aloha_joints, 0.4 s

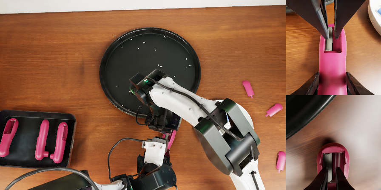R joints 41 129 95 -76 -1 59, 258 -16 35, -25 -19 -95, -26 -93 26, 10. L joints -67 92 17 29 -32 -44, 191 1 34, 69 -35 -63, -28 -93 22, 31. Camera 29 37 925, 37 3 -93, 0 -100 -3
[-1.172, 1.608, 0.299, 0.502, -0.550, -0.762, 0.32, 0.723, 2.258, 1.666, -1.318, -0.016, 1.030, 0.11]

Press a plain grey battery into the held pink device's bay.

[-1.160, 1.606, 0.299, 0.503, -0.542, -0.753, 0.19, 0.719, 2.267, 1.728, -1.351, -0.016, 1.032, 0.11]
